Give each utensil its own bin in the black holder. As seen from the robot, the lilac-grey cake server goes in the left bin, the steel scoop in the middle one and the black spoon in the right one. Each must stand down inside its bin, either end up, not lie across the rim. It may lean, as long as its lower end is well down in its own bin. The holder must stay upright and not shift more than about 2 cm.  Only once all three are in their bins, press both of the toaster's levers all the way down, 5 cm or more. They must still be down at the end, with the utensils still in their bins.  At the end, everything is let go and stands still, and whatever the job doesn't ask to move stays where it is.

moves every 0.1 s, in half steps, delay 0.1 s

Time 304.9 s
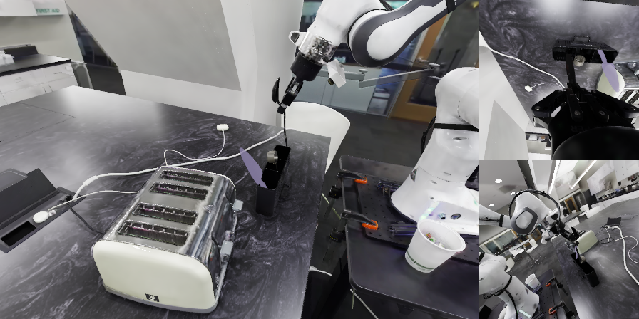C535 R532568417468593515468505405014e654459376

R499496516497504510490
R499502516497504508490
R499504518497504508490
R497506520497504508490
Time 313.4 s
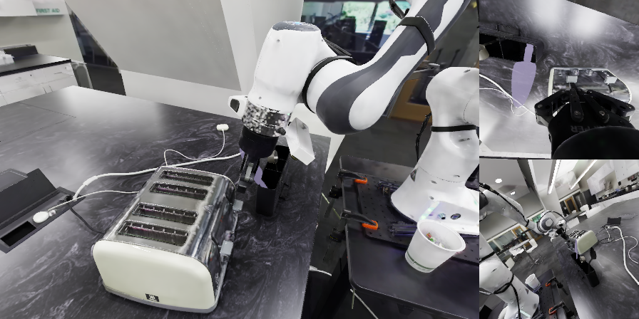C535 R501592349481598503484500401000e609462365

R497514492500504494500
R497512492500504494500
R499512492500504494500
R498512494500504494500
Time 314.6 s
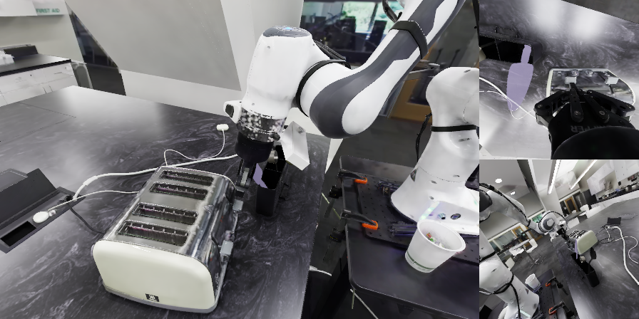C535 R500594347484599503482500402000e606463364

R504498500
R504498500
R504498500
R504498500
R504498500
R504498500
R504498502
R504498502
R504498502
R504498502
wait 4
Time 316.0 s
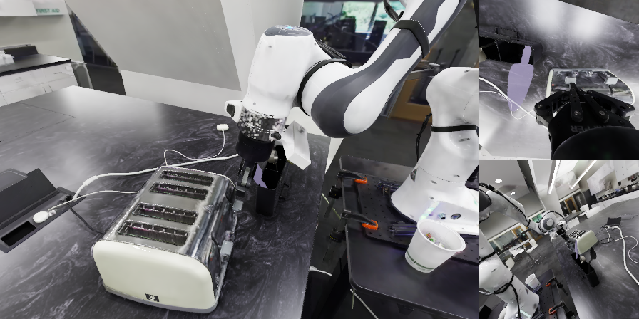C535 R501594347484599503482500402000e606463364

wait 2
R496522496
R497542492
R495564492
R491580489
R489588491
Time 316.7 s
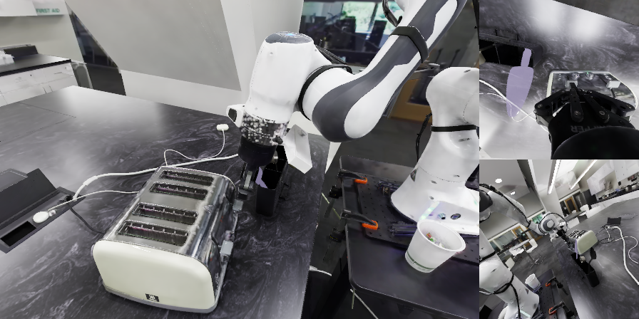C535 R503598347484599503482500402000e605464364

R487588491
R486574493
R484560493
R484548493
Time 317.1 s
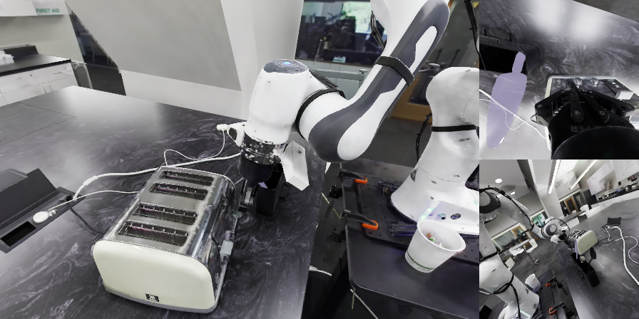C535 R503608347485599503482500402000e598467362

R484542495
R484542495
R484542495
R484544495
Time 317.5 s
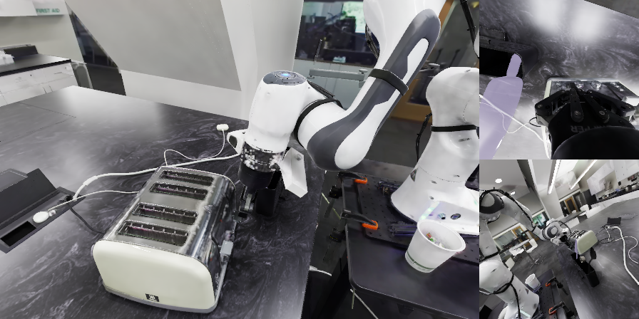C535 R503612347485599502483500401000e595469362

R484544495
R484538495
R484530497
R482498495
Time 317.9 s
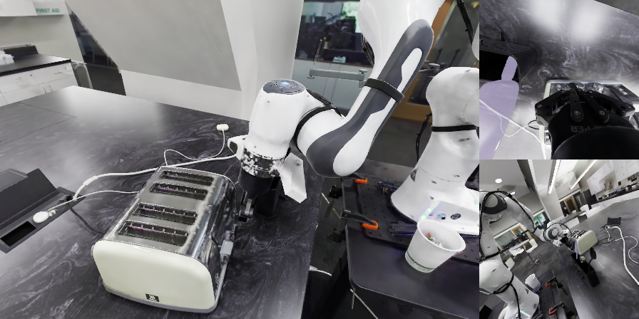C535 R504615347485599502483500401000e593470361

R480468493
R476432472
R477402452
R477390420
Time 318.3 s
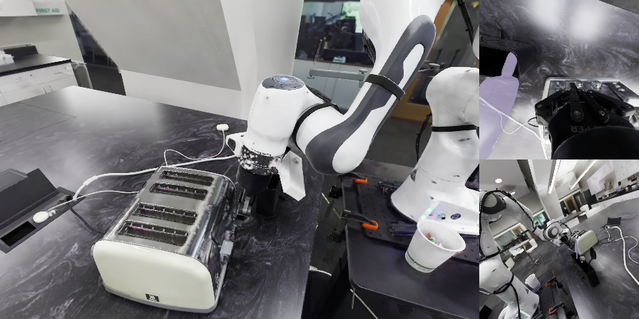C535 R502611345484599502483499401000e595469361

R477392398
R477422392
R475452398
R474478408504504500500
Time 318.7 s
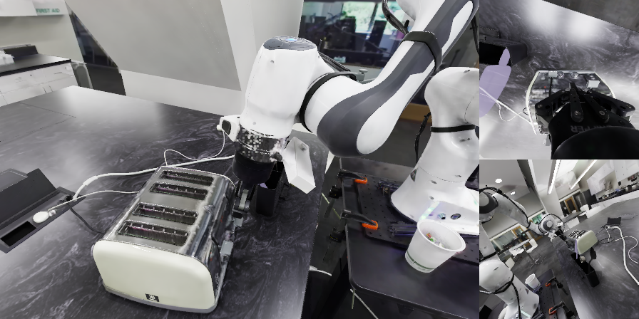C535 R499595331483599501484498401000e602465360

R471512420504506500500
R469538426504506500500
R471568448504504500500
R474588468
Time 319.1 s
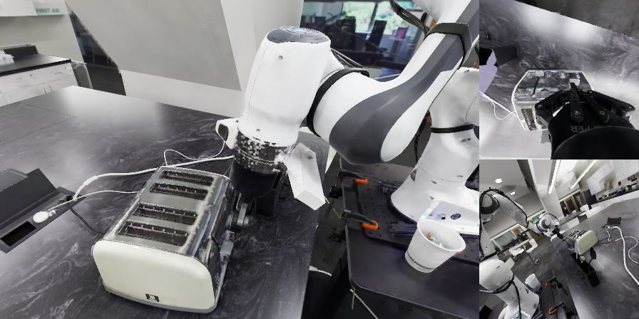C535 R498593320483599501483498401000e601466357

R473596482
R473592486
R475572488
R475556490
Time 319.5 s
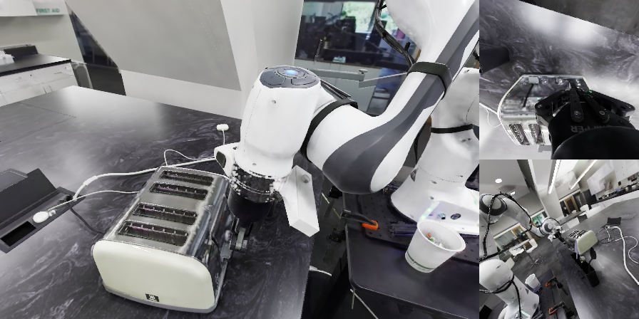C535 R499605318485599502483500402000e595470354

R475548490
R475544490
R477546490
R477546490
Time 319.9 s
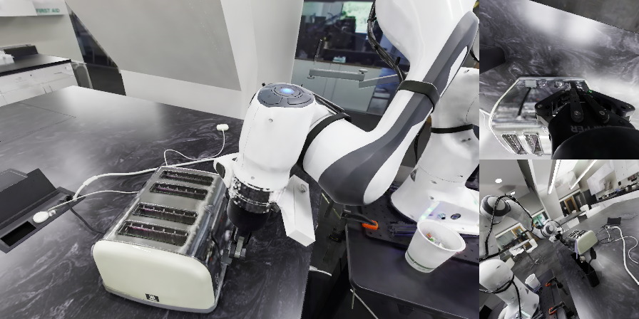C535 R498609317485599502483499402000e592473352

R479544491
R479540491
R479538491
R478538493
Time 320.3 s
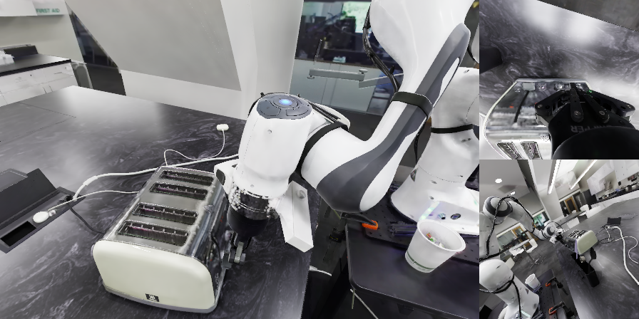C535 R498613317485599502483499402000e590474352

R478538493
R478534493
R479528491
R479524491
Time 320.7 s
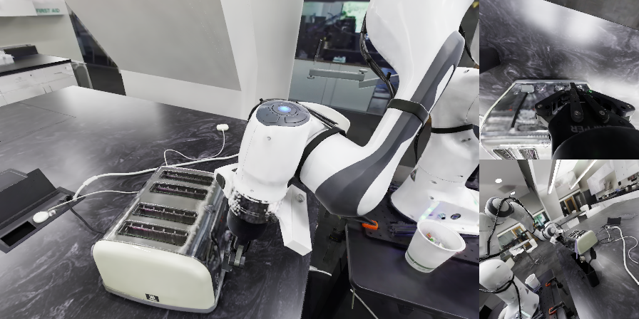C535 R498615317485599502483499402000e589475351

R479522491
R479520491
R479520491
R482520493
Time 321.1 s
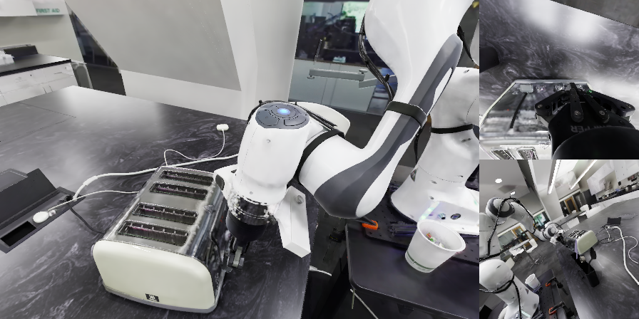C535 R498616317484599502482500402000e589476351

R488516495
R490516497
R492516497
R494490498
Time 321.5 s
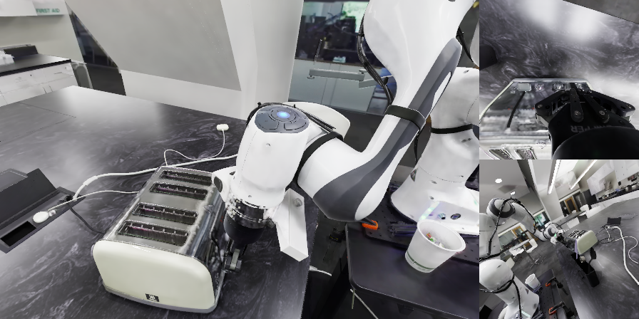C535 R496616317483598503482500402000e588476350

R494464500
R510424497500500500522
R530388496500500498522
R558364496502500496540
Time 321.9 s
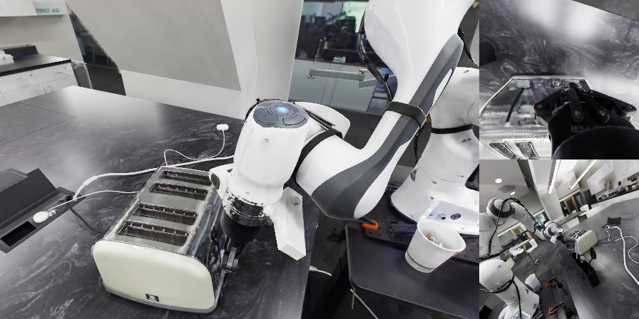C535 R495612316482598503482499402008e590475350

R583354492500500496540
R591376494500502496540
R590400500500502496539
R574440507500502494530
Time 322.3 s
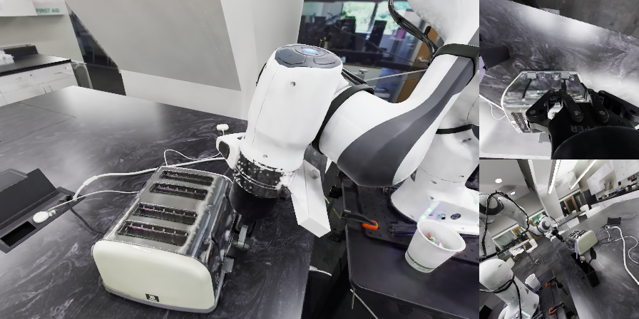C535 R499594313481598503482500402045e600467354

R555468510500502494520
R541486511498502494511
R534492508
R530492506
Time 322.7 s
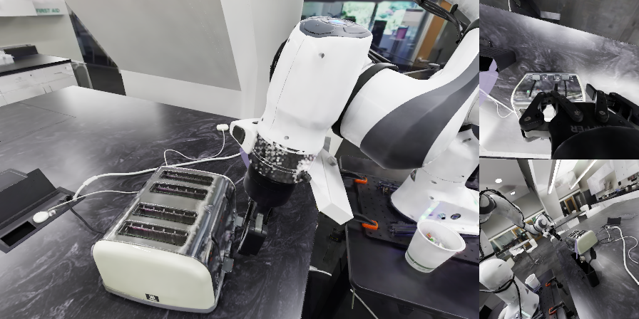C535 R504589314481598504482500402070e606464356

R528490504
R524490504
R518490503
R510492503
